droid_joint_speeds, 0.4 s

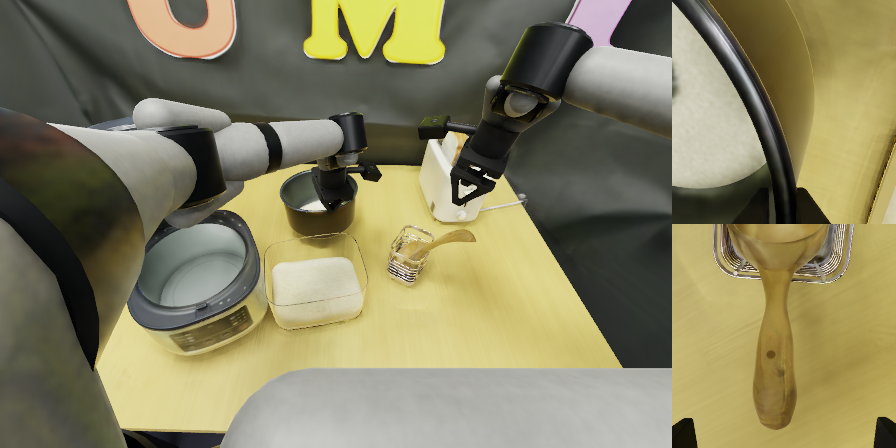R joints -59 53 -49 -122 11 83 -64, 478 -163 281, 7 11 -99, 87 -49 1, 57. L joints -62 12 -67 -67 6 62 -51, 584 74 139, 10 4 -99, -93 -34 -11, 8. Torso joints 640. Base. Camera 64 60 623, 69 0 -72, 0 -100 0

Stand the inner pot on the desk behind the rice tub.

[0.00, -0.01, 0.00, 0.00, 0.00, 0.00, 0.00, 0.36, 0.10, -0.03, 0.01, 0.04, -0.03, -0.02, 0.12, 1.00, 0.000, 0.000, 0.000, 0.000]
